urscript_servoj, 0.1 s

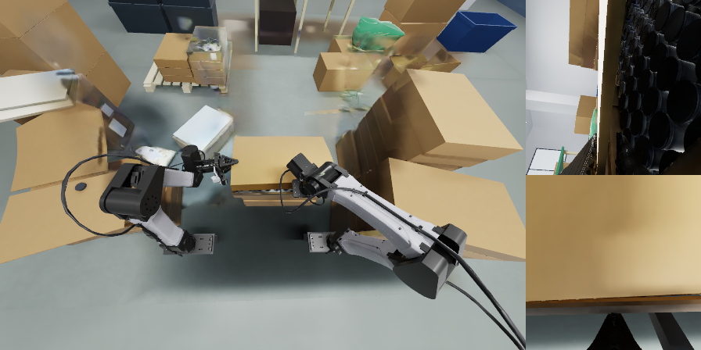R joints 38 82 60 -64 7 37, 206 -172 140, 12 -5 -99, 0 -100 5, 0. L joints -6 113 39 48 71 100, 345 111 126, 19 -97 -13, -28 8 -96, 12. Camera 57 -1 752, 34 -1 -94, -2 -100 1
servoj([0.6689, 1.4269, 1.0478, -1.1223, 0.1182, 0.6515]) # right
rq_move(255) # right
servoj([-0.1062, 1.9723, 0.6823, 0.8401, 1.2315, 1.7415]) # left
rq_move(223) # left

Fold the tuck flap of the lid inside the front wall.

servoj([0.6380, 1.4991, 0.9965, -0.9589, 0.0905, 0.6337]) # right
servoj([-0.0753, 2.0285, 0.6222, 0.8981, 1.3015, 1.8950]) # left
rq_move(255) # left
